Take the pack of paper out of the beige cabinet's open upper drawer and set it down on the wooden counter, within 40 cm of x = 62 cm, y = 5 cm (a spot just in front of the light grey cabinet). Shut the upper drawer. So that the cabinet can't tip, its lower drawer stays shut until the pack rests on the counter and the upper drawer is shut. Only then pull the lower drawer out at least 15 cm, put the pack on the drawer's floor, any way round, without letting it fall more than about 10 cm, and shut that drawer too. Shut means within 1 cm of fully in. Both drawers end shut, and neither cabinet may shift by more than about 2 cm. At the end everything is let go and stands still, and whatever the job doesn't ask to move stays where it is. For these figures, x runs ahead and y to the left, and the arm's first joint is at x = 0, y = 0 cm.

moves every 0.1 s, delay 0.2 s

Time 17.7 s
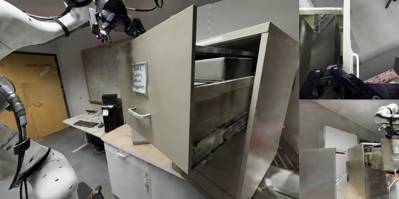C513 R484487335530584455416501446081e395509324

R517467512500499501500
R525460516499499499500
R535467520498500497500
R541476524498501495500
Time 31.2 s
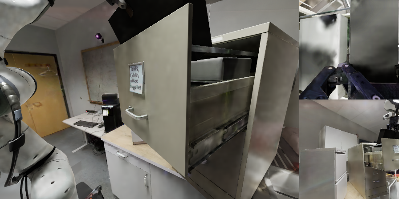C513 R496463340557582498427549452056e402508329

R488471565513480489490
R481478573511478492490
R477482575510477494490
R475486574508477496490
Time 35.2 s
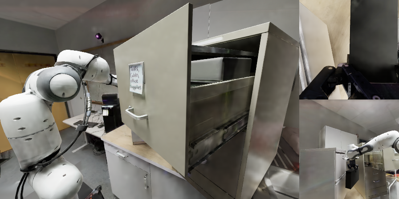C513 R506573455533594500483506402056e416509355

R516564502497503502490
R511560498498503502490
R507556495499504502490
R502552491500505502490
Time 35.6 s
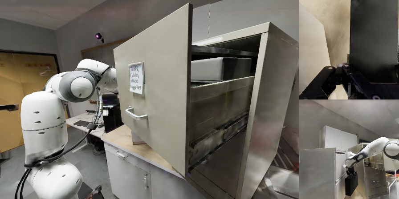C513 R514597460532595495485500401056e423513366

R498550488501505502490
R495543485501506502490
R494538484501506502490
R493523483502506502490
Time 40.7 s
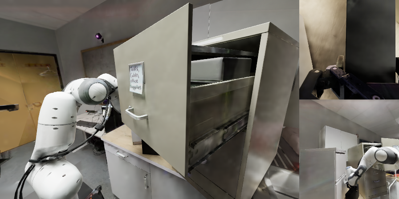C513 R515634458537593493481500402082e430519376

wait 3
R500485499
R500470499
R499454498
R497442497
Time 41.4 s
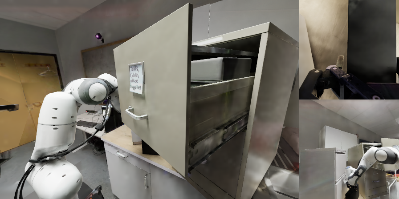C513 R515633458537592493481501402082e429518376

R488434492
R481431487
R466430474499500502488
R454431462499500502488
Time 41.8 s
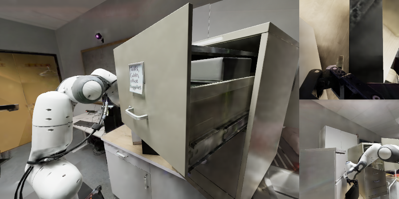C513 R516617458539592493480501402082e426515371

R443432453500500502482
R435433445500499502491
R432435441500499502483
R431436439501500502491
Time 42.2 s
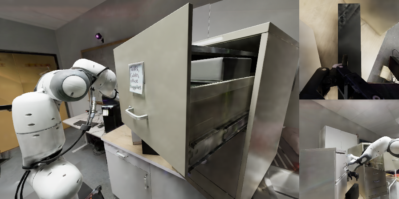C513 R508595451540591492478501402065e417510357

R433437438502500502484
R436438438503501501492
R440438437504502501486
R443438437505504500492
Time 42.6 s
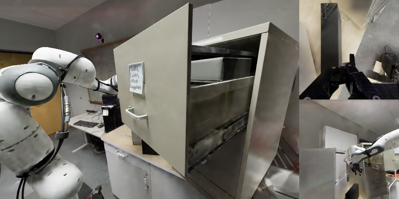C513 R492573436540591492476502403046e405507337

R446439437506505499485
R449439437508507498492
R452440436510509497486
R455439436511511496493
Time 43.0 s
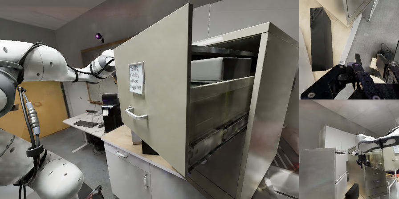C513 R477551418542591494472506404029e394512318

R459438436512513496487
R462436436512514495493
R466436437513515495487
R470437438513515494493
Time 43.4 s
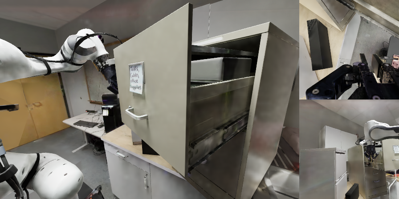C513 R464529396547588499461520410011e384521302

R480441441514516495491
R489445442515517495500
R503452446517518496500
R515458448518518496500
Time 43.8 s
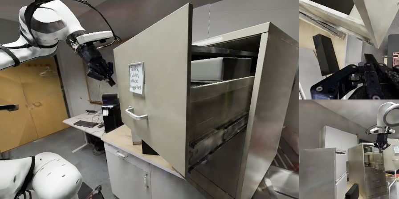C513 R458512379552585505451534420001e377527296

R525468458517516497500
R529474467516513497500
R530483487511509497500
R529489502507505498500
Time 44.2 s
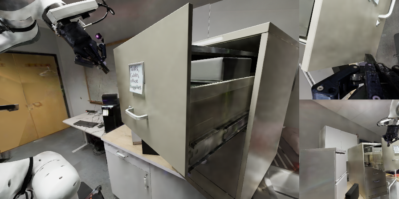C513 R461500363557582510441549436000e372531294

R527494513503503499500
R526496518
R526496520
R526496519
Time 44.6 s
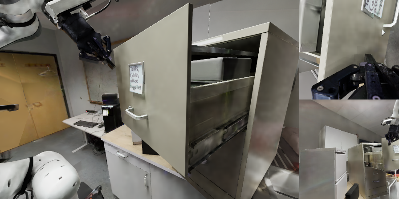C513 R469497361559580514438555444000e373531294

R526495518
R529495520
R540495527501501498500
R550495534502501497500
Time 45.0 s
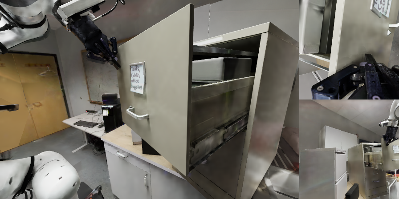C513 R472498364558580513437554444000e375528296

R564494543503501495500
R574494550503501493500
R581494555504502492500
R584494556504502491500
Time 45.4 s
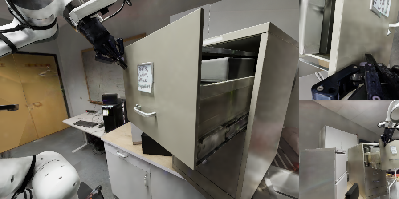C513 R478498368559580513437555445000e377525298

R584494556504502491500
R582493555504502491500
R579493553504502492500
R578493552504502492500
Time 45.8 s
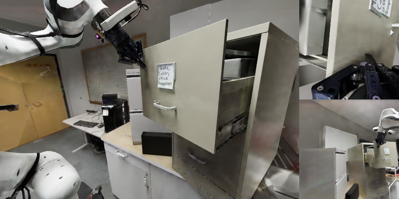C513 R496498380563576515439560448000e384519304

R576493551504502492500
R576493550504502492500
R570492546503502493500
R565492542502502495500
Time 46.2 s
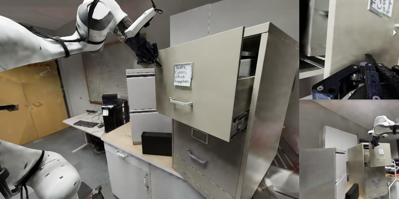C513 R513498391567572516442565452000e392514312

R557492537501501496500
R550492533501501497500
R544493530502500497500
R539493528502500497500
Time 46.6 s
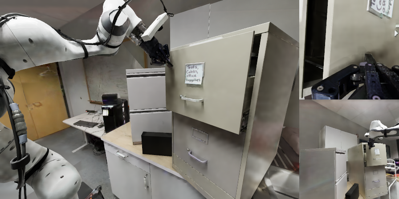C513 R526498400569570516443567453000e399510321

R536493525502499497500
R533493524501499497500
R531493523501499497500
R531493523501498497500
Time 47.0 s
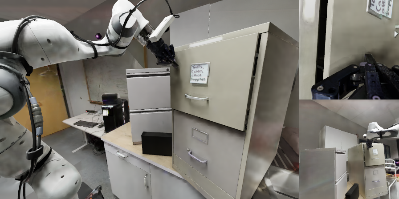C513 R533498404570570515442567454000e404508327

R531493523501498497500
R531493523501498497500
R531493523501498497500
R531493523501497496500
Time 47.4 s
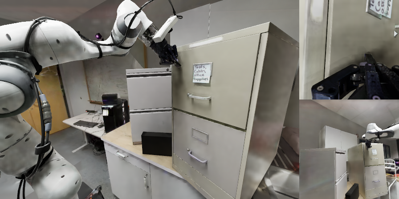C513 R537498406569571515441567455000e407508330

R528493521501497496500
R525493519501497496500
R525493519501498496500
R525493519501498495500
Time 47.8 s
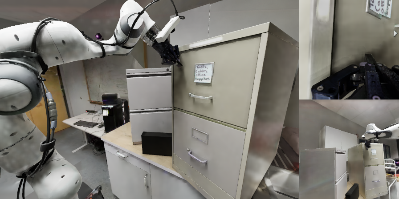C513 R539498407568571515441567455000e409507333

R518493514501498495500
R511493510500498495500
R506493506500498495500
R501493503500498495500
R501494503500498495500
R500496504501498496500
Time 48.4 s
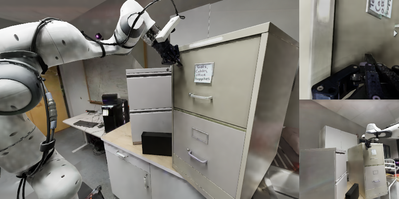C513 R539498407569571516441567455000e409507333

R500500505500498497500
R500502505
R500503505
R500503505
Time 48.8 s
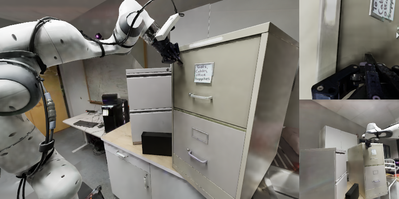C513 R539496407570569516443568455000e408508332

R500503505
R499503505
R499503505
R500502505
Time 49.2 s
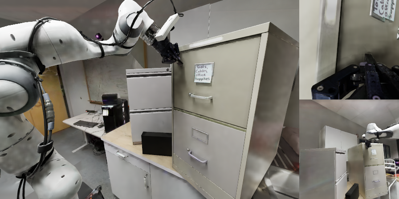C513 R539496407571568516444569454000e408508331

R500502504
R501501503
R501501503
R490500495
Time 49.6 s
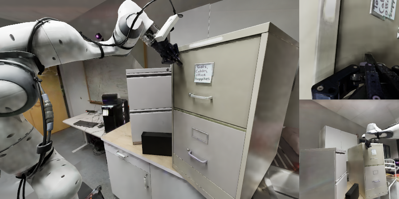C513 R539496407571568517445569454000e407508331

R479499486
R471505477500501502500
R466511468500502503500
R472531465499502506514
R480550465498502508506
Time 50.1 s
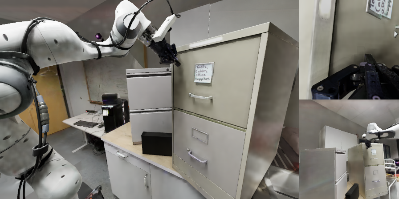C513 R535496406572568517446570453000e405508328

R488566467497502511508
R494574469497502511500
R498576471498502511509
R500574472498502511505
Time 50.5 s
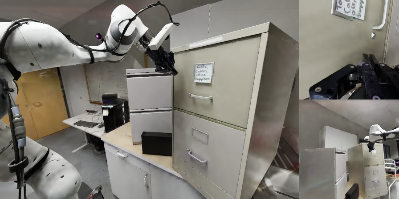C513 R530513398566574515440563451011e400510320

R500573472499502511509
R500571473499502511505
R500570473500501511510
R499569474500501511505
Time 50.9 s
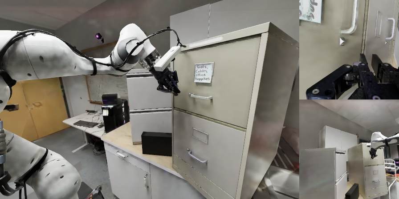C513 R531533392559580512433556450019e399511316

R500569474501501511510
R502568475501500511506
R506567476501500510510
R510567477501500509505
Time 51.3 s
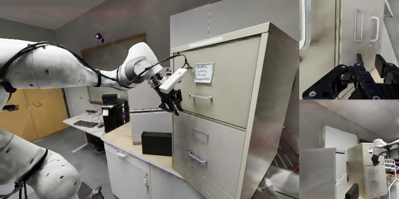C513 R532555386550586509427548451030e400512315

R517567479501500507509
R522567481501499506505
R528565482501499504511
R531563483501499504506
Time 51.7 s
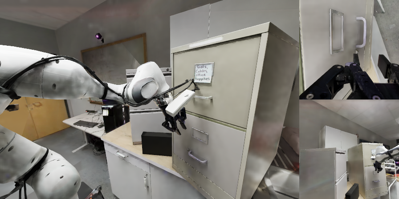C513 R534577380544589510424542451040e402511315

R530557489501499503506
R529552495
R525542500
R522535502
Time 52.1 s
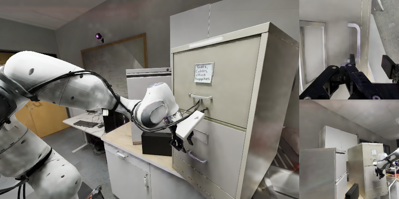C513 R541597376541590512424541450049e410510321

R517520500
R513508497
R510499495
R509494494
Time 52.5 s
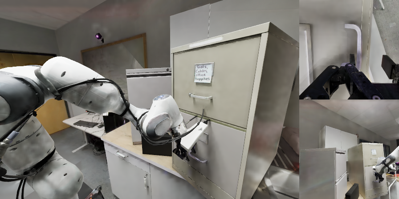C513 R545608378540591512424540450049e417509329

R508493494
R508493494
R507494495
R505495497
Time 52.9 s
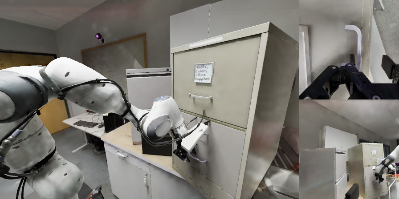C513 R546609378540591512424541450049e418509330

R502498499
hold
R499502500
R499502499
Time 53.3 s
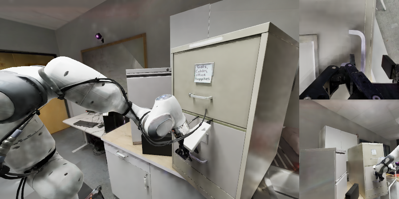C513 R548607377541590512424541450049e418509330

hold
hold
hold
hold
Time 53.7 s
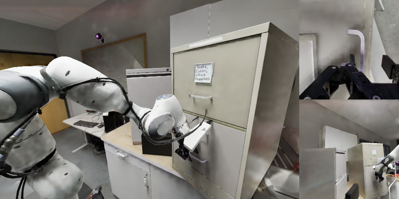C513 R547607377540591511423540450049e418509331

R502506501
R503513502
R504519503
R505522504
R505522503
R504522502
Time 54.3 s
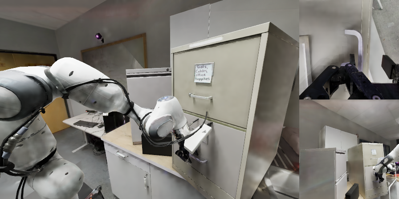C513 R547610377538592511422539450049e420509333

R496517497
R489512493
R477507486503499498500
R465506479505498500500
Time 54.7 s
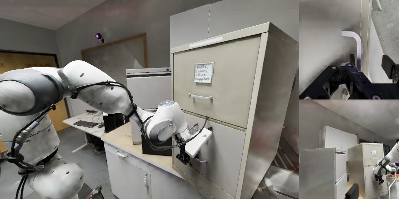C513 R548615377538592510422538450049e422509337

R449506469509497503500
R436506461512496506500
R427507455514495507500
R421507452514493508500
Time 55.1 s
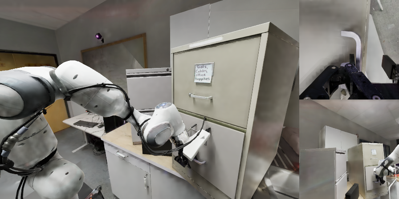C513 R545616374539591513424540449049e419509331

R418508451514493508500
R418509452514492508500
R419510453514492508500
R420510455514492507500
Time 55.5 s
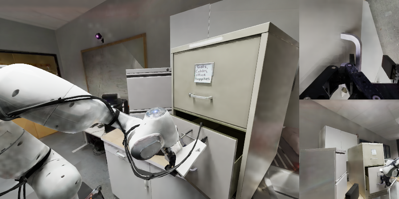C513 R530615364533591525424541450049e406513312

R422510456513493507500
R423511457512493506500
R427511459511493505500
R431511462510494505500
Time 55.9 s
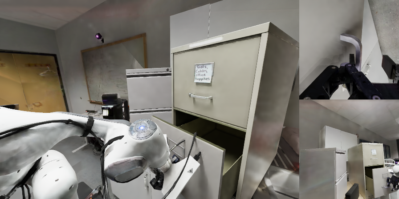C513 R513615353525589539424543451049e387524295

R442511469508495504500
R452512475505496503500
R466512484502497502500
R476512491
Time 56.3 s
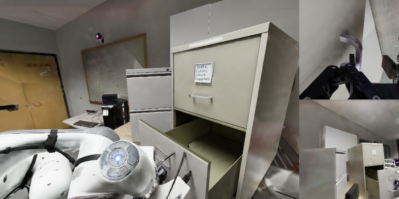C513 R496615342518584551424545453049e369538289

R483512495498498501500
R486512497497498501500
R486512497497498501500
R486512497497499501500
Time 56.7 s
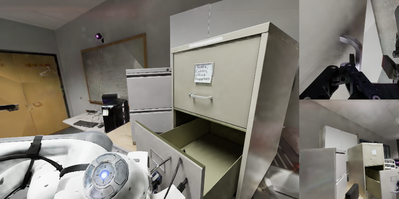C513 R494615341517583553425546453049e365541289

R486512497497499501500
R486512497497499501500
R494508502497499501500
R502504507497499501500
R502497503497499501500
R503488498497499501500
R495476493495500502500
R488466492493500503500
R471459503488499506512
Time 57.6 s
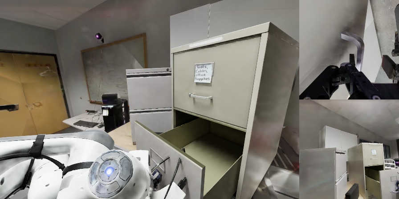C513 R493614342515584553425544451049e366541288

R456456513485498508512
R445455521481497509517
R440456524479496510508
R441459528477495509515
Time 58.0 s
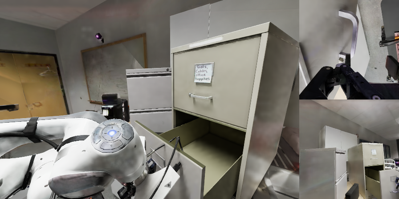C513 R484604343505590544424532443061e363541291

R444461531476494507508
R456468541476492503512
R466474550476490500506
R483484560477488496508
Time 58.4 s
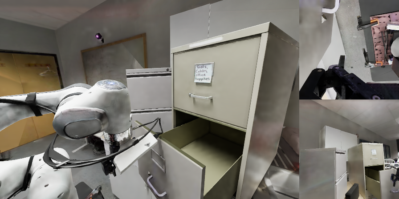C513 R466592352492597523428510431078e361540294

R497492566478487493500
R513501570481487490500
R526507574484488488500
R536513574488488486500
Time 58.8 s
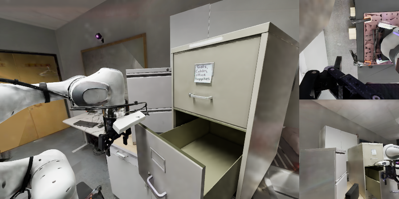C513 R458587372495600500442497418087e371531296

R542516573489488484500
R545517571491488482500
R545517571492488481500
R545516571494489482500
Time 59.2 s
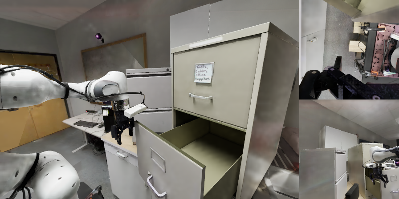C513 R465590391506599492454496412087e382520305

R545516571495489482500
R546516570496490483500
R546517569497490484500
R546517568497491485500
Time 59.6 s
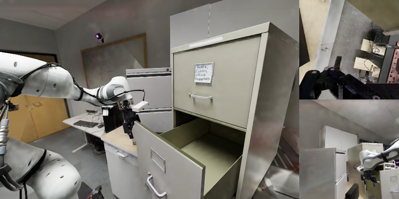C513 R475595410523597489466497406087e393511320

R546518567498492486500
R548518565499494488500
R549518563500495490500
R552518560500496492500
